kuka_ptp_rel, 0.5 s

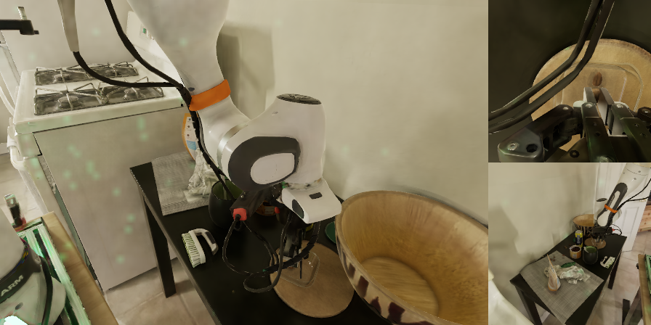R joints -18 19 -11 -138 -9 162 48, 442 -263 49, 2 -13 -99, 94 35 -3, 12. Camera 106 -430 512, 61 59 -53, 72 -70 4

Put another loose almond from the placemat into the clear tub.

PTP_REL {A1 -0.81, A2 2.04, A3 0.68, A4 0.77, A5 0.54, A6 1.15, A7 -0.74}
GRIP(0.0)
